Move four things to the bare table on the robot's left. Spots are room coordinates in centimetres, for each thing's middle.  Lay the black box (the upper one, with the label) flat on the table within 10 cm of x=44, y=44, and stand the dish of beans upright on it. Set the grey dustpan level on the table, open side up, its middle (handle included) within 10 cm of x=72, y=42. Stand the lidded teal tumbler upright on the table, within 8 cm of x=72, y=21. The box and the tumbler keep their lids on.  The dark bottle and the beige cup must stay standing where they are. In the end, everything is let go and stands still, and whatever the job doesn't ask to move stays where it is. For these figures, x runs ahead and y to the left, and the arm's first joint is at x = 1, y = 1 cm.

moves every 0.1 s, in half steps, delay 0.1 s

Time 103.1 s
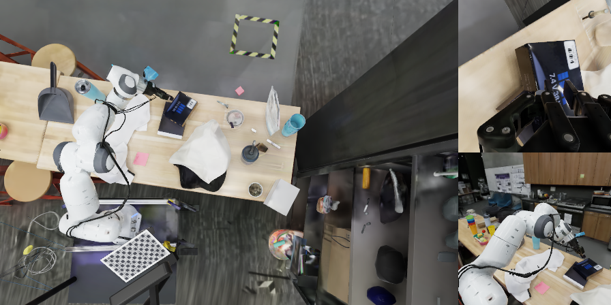C582 R416825377569571489553440440023e361722280

R521490537443482475500e473640551
R513488527446486478500e473634541
R509486518453488481500e476622531
R506486511461492485500e480606523
R505486506469494489500e484586515
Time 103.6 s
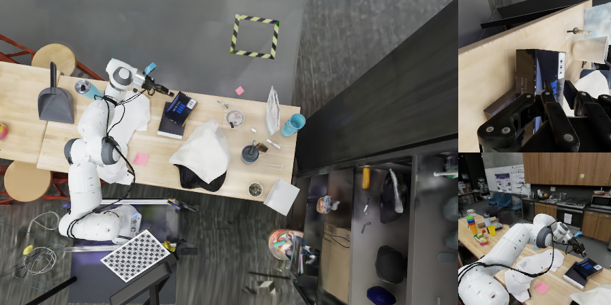C582 R417824382580555475548417472023e355744289

R508484504477496493500e490566510
R512484503484498495500e496544505
R514484502489498496500
R516484501492498496500
R513486497492498496500
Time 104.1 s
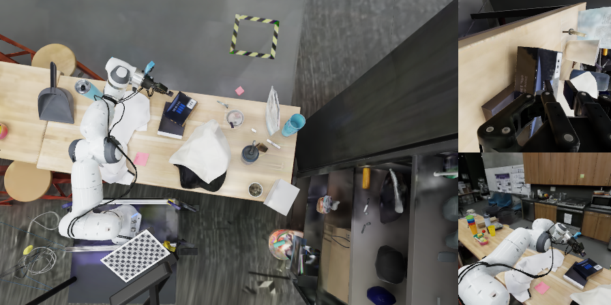C582 R416824383582550472546413480023e353753290

R512486496492498496500
R509490498495500496500
R507494500
R503498500
hold
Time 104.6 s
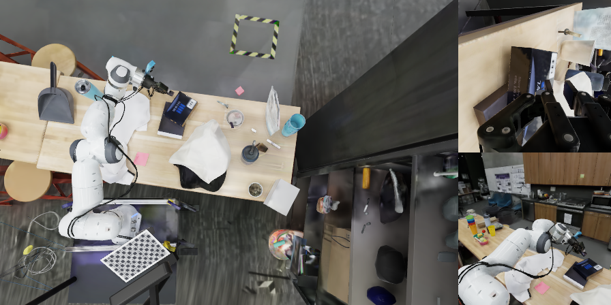C582 R417822383583548470545412483023e353754290

hold
hold
hold
hold
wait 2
R499508498500500500516
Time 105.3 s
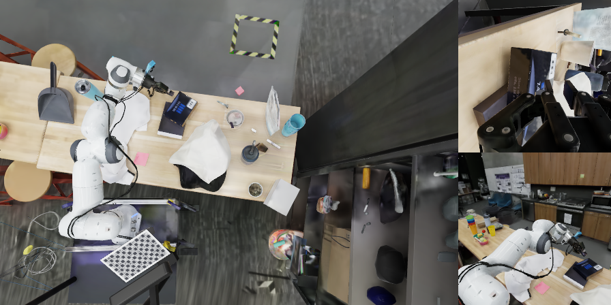C582 R417822383583548470544412483023e353755290

R499516498500498500516
R499526498500498500528
R499534498500498500519
R499548498500498500526
R500558500503498500518
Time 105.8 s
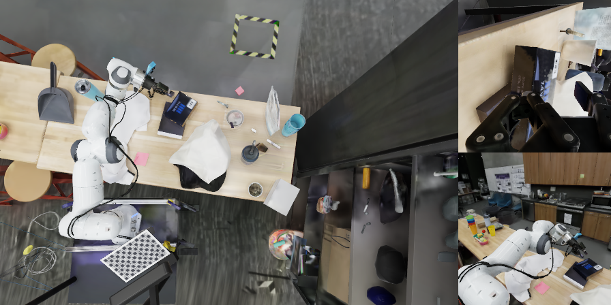C582 R417825382583547470545412484053e353757291

R507572502503498500516
R511580504506498501510
R527568502507498500500
R542554498509500498500
R552532496510500500500
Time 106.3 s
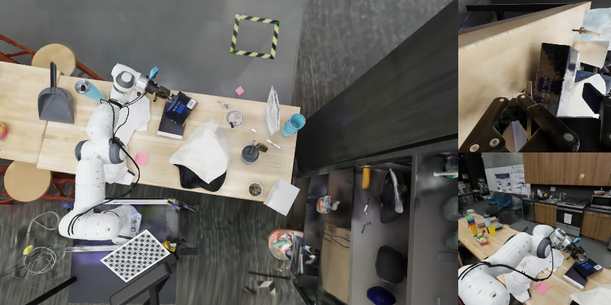C582 R418835380583546469545412487070e353763291

R555516496508500501500
R539508498508500501500
R522506499507500502500
R507506500507500502500
R500506500
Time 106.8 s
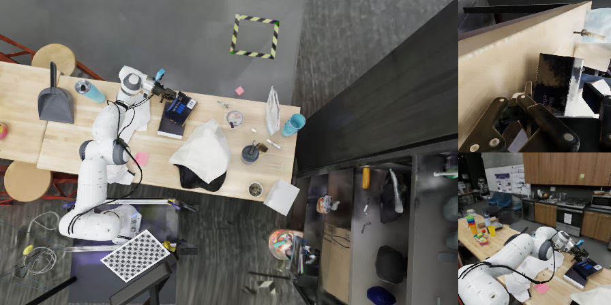C582 R426839379583546470544411486070e357764290

R498506501
R498506501
R500504497
R501504494
R501490492500502493500
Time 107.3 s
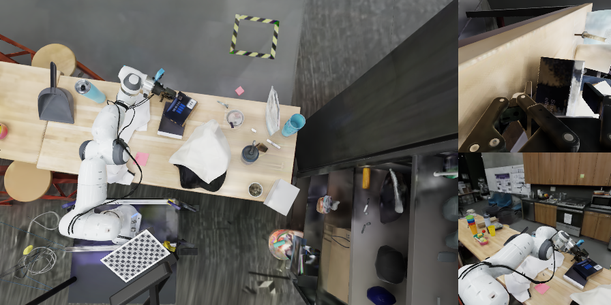C582 R426839380583547471544412483070e357764290

R500478490497502487500
R498468491497502480500
R497462490496502475500
R496458488497504472500
R499452486497504470500
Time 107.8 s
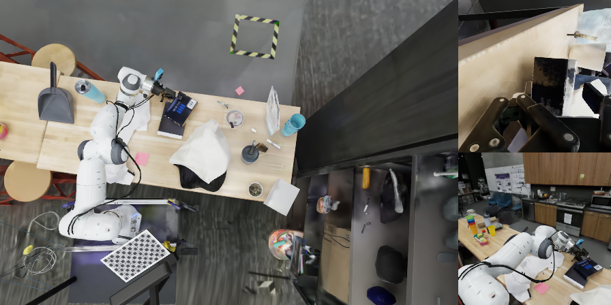C582 R426836380586542472538409483070e356762290

R500460487496504475460
R500472490497504482460
R501480492496504488460
R502484493496504491460
R501486494497502492460
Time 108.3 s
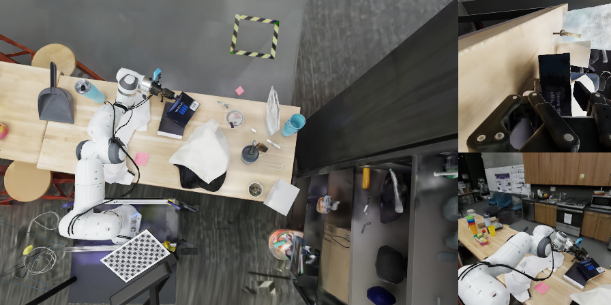C582 R426833379589535471530406482044e354762291

R499488496497502492460
R496490498497502492460
R497492500498502494460
R497494502
R499496506
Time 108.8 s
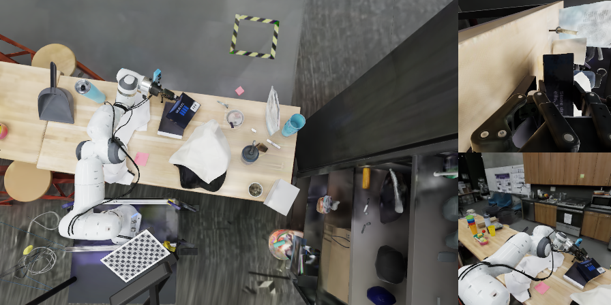C582 R426832378590532469528405483039e354763291

R502496506
R502496506
R502478506
R501460504
R503430508
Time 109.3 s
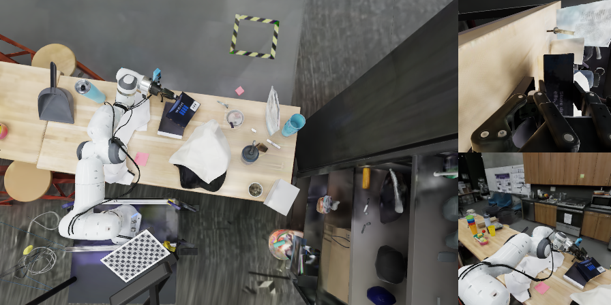C582 R426830378590531469526405482039e353764291

R506406511
R508384517
R511372521495498504490
R514370525494498502490
R515374526492498503490
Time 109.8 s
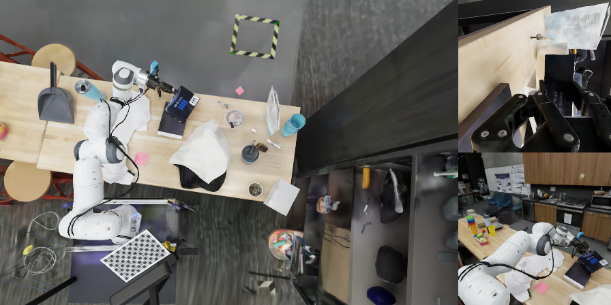C582 R427814383590530470525405480038e353759291

R513412517492498503490
R510452510495498504490
R508484501495500504490
R509500498494500502490e507506500
R509504496494500502490
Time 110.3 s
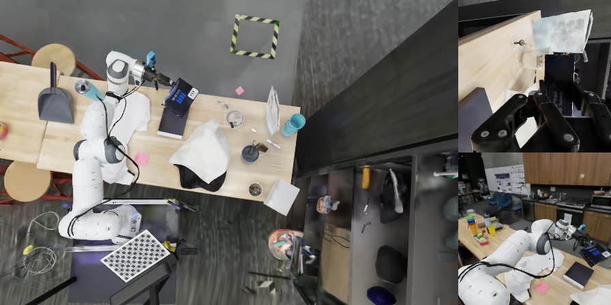C582 R428801386590530470526405481038e354758291

R509504498495498504490e507502500
R506502498
R504498499e504494499
R502496499e503494500
R498494501e500494500
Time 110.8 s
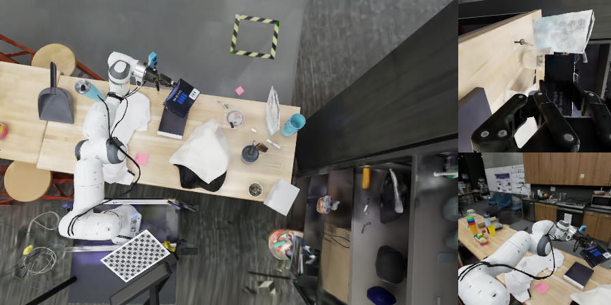C582 R429802385590530470526405483038e354760291

R496492501e498494501
R494494499
R496496498e497496500
R499500496e497498500
R501502494e498502501
